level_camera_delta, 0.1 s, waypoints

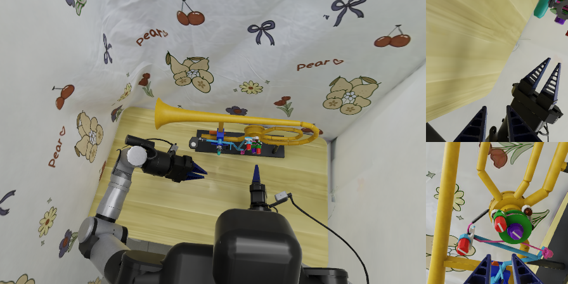R 184 1084 383, 10 3 99, 26 96 -6, 22. L -20 1095 360, 85 53 -1, 49 -78 40, 22. Camera 1292, 1 91 41, 100 -1 0

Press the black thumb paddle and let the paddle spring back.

R500501500500500500499 L499497505508502506496
